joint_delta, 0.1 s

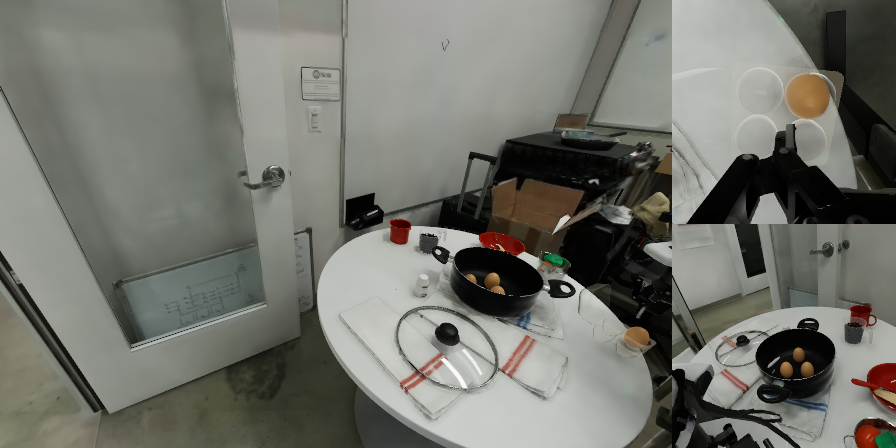R joints -40 40 -8 -150 -37 189 -94, 267 -215 100, -2 3 -100, -100 9 2, 54. Camera 346 692 602, 71 -52 -47, -58 -81 2

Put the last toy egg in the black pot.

R519524482521507526500499
